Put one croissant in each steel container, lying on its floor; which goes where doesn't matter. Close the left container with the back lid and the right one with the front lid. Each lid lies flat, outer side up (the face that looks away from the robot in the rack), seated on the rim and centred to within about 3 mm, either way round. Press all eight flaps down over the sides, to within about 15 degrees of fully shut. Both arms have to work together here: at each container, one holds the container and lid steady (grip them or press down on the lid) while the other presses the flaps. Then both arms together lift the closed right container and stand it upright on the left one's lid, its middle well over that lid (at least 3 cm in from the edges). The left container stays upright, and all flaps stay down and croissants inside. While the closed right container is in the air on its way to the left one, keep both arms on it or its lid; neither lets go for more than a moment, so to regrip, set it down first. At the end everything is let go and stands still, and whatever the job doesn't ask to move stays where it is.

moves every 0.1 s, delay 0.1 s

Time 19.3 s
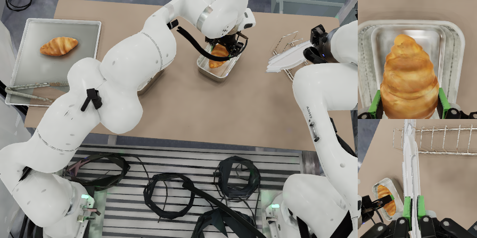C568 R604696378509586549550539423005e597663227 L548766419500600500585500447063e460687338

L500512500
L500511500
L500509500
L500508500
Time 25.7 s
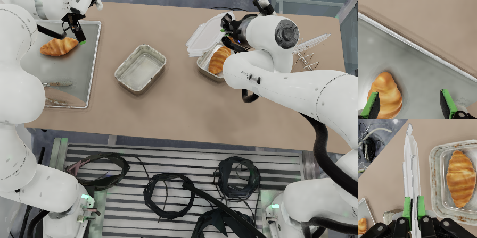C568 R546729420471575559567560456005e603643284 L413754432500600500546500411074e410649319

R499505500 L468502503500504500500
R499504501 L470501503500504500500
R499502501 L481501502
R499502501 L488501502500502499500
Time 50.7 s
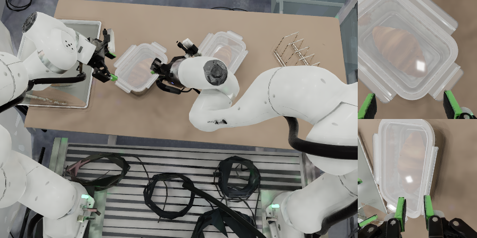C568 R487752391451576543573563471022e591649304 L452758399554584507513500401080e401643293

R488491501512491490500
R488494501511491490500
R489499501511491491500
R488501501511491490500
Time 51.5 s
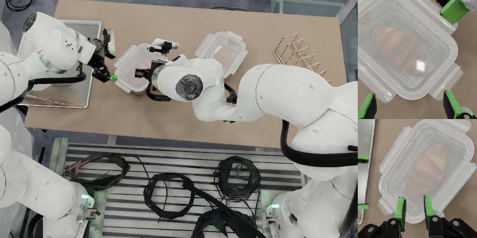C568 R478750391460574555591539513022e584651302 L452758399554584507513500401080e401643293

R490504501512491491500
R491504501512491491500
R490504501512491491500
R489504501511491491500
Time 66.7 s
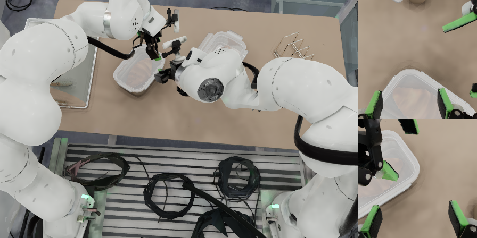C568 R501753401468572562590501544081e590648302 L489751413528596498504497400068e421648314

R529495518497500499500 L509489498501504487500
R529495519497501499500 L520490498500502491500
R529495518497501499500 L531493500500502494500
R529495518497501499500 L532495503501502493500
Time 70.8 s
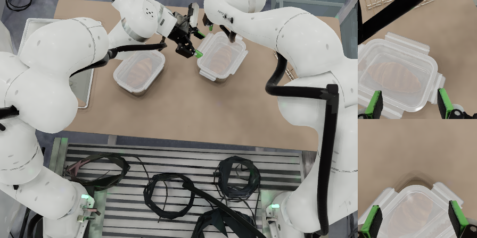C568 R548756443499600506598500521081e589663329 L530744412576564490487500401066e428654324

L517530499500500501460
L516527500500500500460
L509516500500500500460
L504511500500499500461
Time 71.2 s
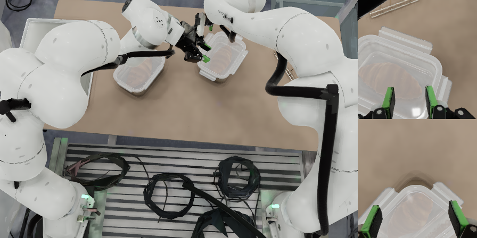C568 R548756443499600506598500521081e589663329 L536755411576564489486499401035e432658329

L501507500501499500469
L501508500501500500478
L500511500500500501487
L500510501500500500495
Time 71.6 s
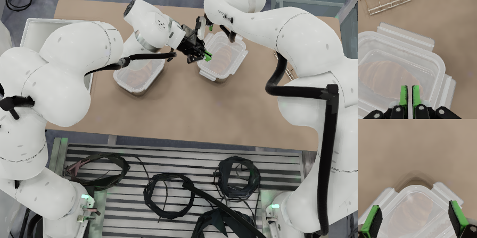C568 R548756443499600506598500521081e589663329 L536758411576564490487500401002e433659330

L500508501
L500509500
R500511502 L499509500
R500521503499500500500 L498508500
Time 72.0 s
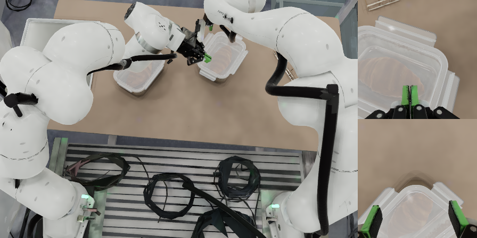C568 R549757443499600506598500521081e589663329 L537762411576564489487500401000e434660332

R499519504 L498508500
R498511506 L497508500
R498504505 L498508500
R499509505 L498507500
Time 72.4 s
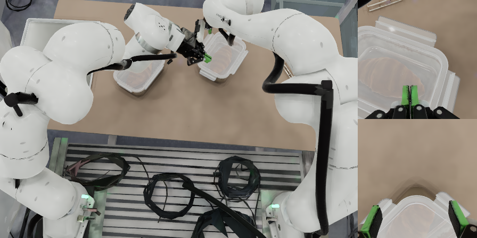C568 R548763444499600505598500521081e588666332 L537762411577563490487500401000e434661332

R499512506 L498507500
R498509504 L498507500
R499507501 L498507500
R500508499 L498507500
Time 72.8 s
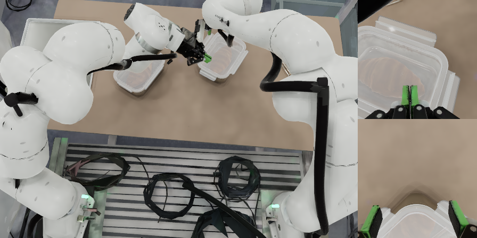C568 R548766446499600505598500521081e588667333 L537762411577563490487500401000e434661332

R500509498 L498507500
R501508497 L498508500
R502509495 L497507500
R503511494 L497507500
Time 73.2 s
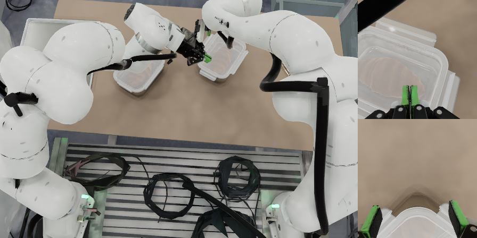C568 R548768446498600506598501521081e588667333 L537762411577563490487500401000e434661332

R503511493 L497507500
R502510494 L497508500
R501506496 L497508500
R501504497 L497508500
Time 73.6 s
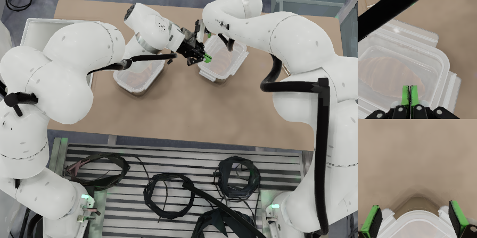C568 R548770445498600506598501521081e588667333 L537762411577563489487500401000e434661332

R501504497 L497508500
R501504497 L497507500
R501504498 L497507500
R500504498 L497507500
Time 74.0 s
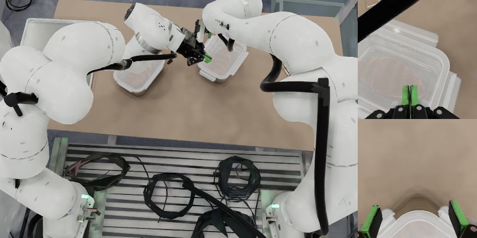C568 R548770444498600505598501521081e588667333 L537762411577563489487500401000e434661332

R500503498 L497508500
R500503498 L497508500
R500503498 L497507500
R500503498 L497507500
R500503498 L497507500
R500503498 L497507500
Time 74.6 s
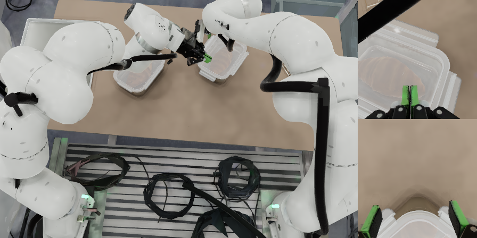C568 R548770444498600505598500521081e588667333 L537762411577563489487500401000e434661332

R500502499 L497507500
R500502499 L497507500
R500502499 L497507500
R500502499 L497507500
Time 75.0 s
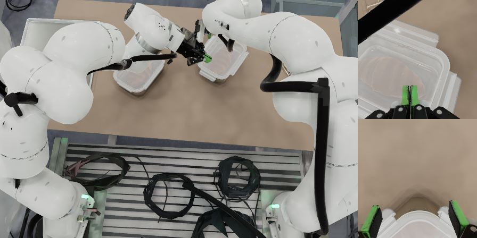C568 R548770444498600505598500521081e588667333 L537762411577563489487500401000e434661332

L497507500
L497507500
L497507500
L497507500
L497507500
L497507500
R503502498500500499477 L497507500
R505502496500500499477 L497507500
R504502497500500500479 L497508500
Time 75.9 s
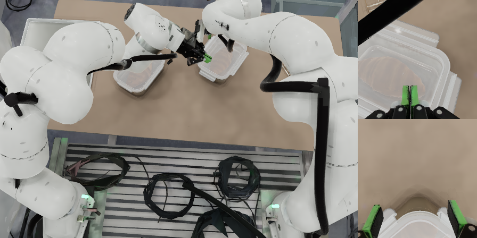C568 R549771444499600505598500521074e588667333 L537762411577563489487500401000e434661332

R502500500500500500489 L497508500
L497508500
R498499500 L497508500
R498499500 L497508500
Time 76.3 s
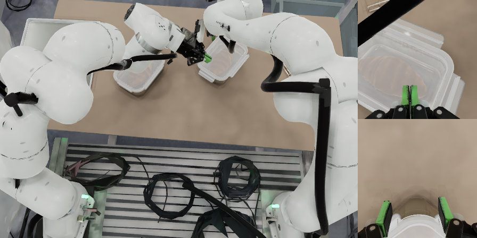C568 R550771443499600505598500521058e588666333 L537762411577563489487500401000e434661332

R498499500 L497508500
R498499500 L497508500
R499499500 L497507500
L497507500
L497508500
L497508500
L497507500
L497507500
R499483502500500500523 L497508500
R499468504500500500523 L497508500
R508463496501500500521 L497508500
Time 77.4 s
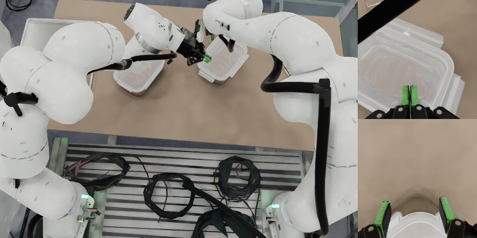C568 R549767443499600504598500522065e588665332 L537762411577563489487500401000e434661332

R520473487503501500512 L497508500
R526490479504501500500 L497508500
R525496477505501500500 L497508500
R525499477504501500500 L497507500
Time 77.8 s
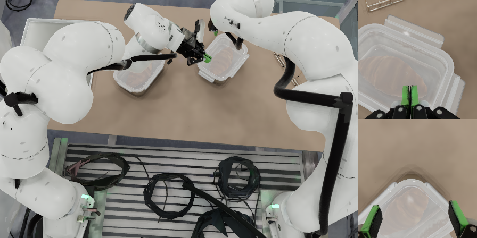C568 R554757437498600507598500520081e593658323 L537762411577563489487500401000e434661332

R526499478505501500500 L497508500
R526496478505501501500 L497508500
R525497477505501501500 L497508500
R523498475504501500500 L497508500
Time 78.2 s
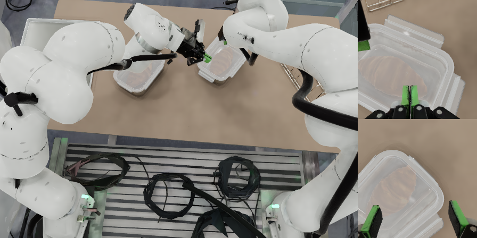C568 R562756426497599513598501519081e599650311 L537762411577563489487500401000e434661332

R521498475504500500500 L497507500
R513497473505501500500 L497508500
R508497471505501500500 L497508500
R496499471505500500500 L497507500
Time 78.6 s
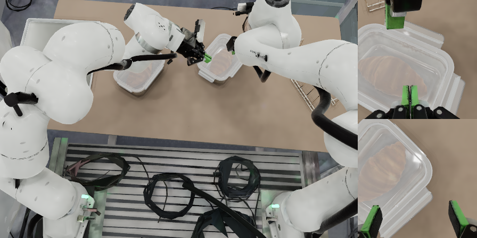C568 R568755415496598517598501517081e604645299 L537762411577563489487500401000e434661332

R489500474505500501500 L497507500
R482501479506500501500 L497508500
R480502482505500500500 L497508500
R488501490504500500500 L497507500
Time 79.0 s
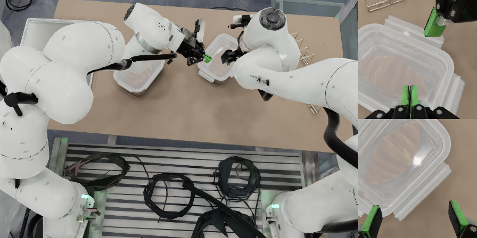C568 R561755404495597524598501517081e607643290 L537762411577563489487500401000e434661332

R491501493503500500500 L497507500
R492500494503500500500 L497508500
R487501490503500500500 L497508500
R492500494 L497507500
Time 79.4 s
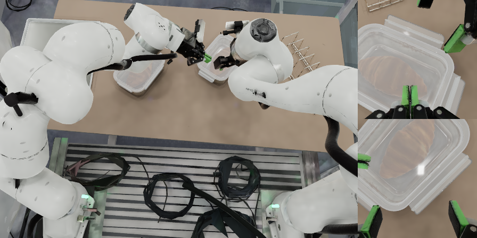C568 R555755400495596527598500517081e607643288 L537762411577563489487500401000e434661332

R497500497503500500500 L497507500
R497500497 L497508500
R495500496 L497508500
R496500497502500500500 L497507500
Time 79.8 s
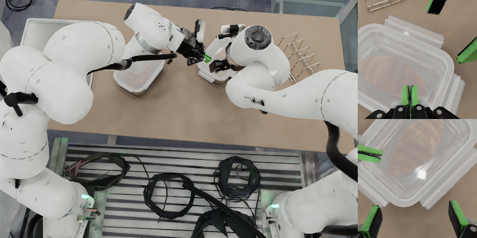C568 R551755397495596529599500517081e607643286 L537762411577563489487500401000e434661332

R497500499 L497507500
R497500497503500500500 L497508500
R497500497 L497508500
L497508500
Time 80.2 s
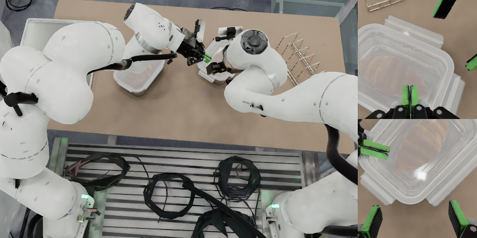C568 R549755396494595531599500517081e606643286 L537762411577563489487500401000e434661332

L497507500
R502500503 L497507500
R502500503 L497508500
R501500502 L497508500
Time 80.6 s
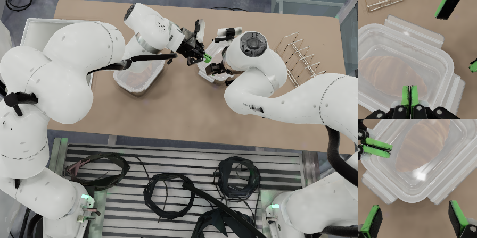C568 R549755395495595532599500517081e607643285 L537762411577563489487500401000e434661332

L497508500
L497508500
L497507500
L497507500
L497508500
L497508500
L497507500
L497507500
R497510500500502500500 L497508500
R494519501500504500500 L497508500
R495523498 L497508500
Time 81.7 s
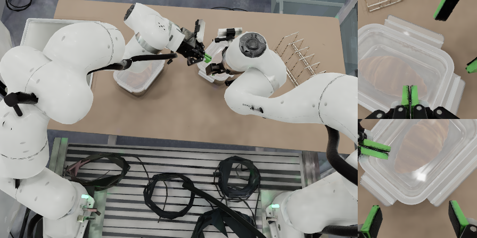C568 R548757396495595532599500515081e606643286 L537762411577563489487500401000e434661332

R498519496 L497507500
R502510494 L497508500
R501509494 L497508500
R500509495 L497507500
